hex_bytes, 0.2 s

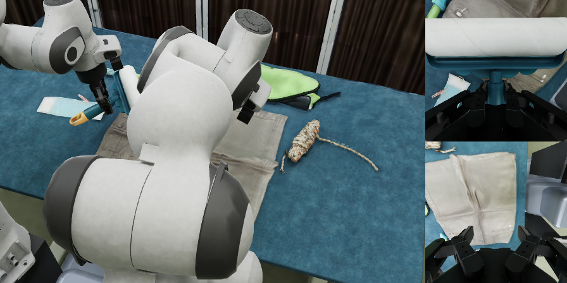R -14 862 724, -26 96 9, -41 -2 -91, 79. L -281 988 906, 15 99 -4, 31 -9 -95, 25. Camera 1131, 0 78 62, 100 0 0

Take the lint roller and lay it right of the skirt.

70A7A68C380B7487FD1217FC7FD8057FD8094ADFFD
